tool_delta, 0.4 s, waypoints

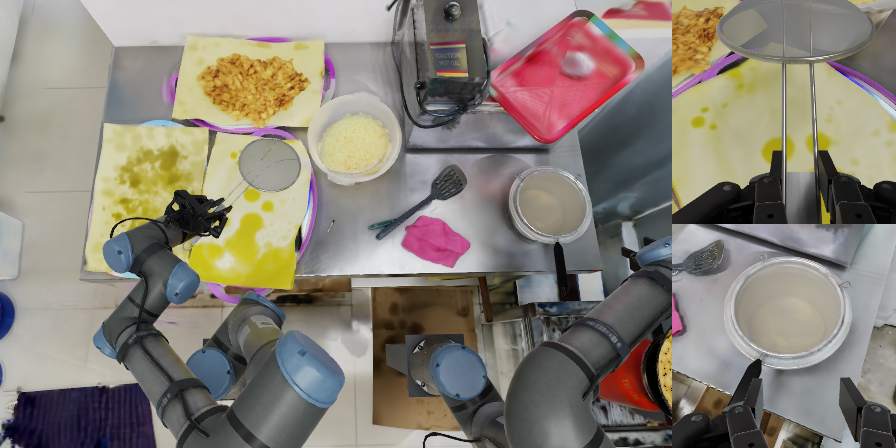R 678 931 199, -23 81 54, 92 0 40, 54. L -291 1044 333, 48 68 56, 71 7 -70, 25. Camera 1217, 0 96 26, 100 0 0

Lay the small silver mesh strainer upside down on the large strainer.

R500500500 L579616573485506509475
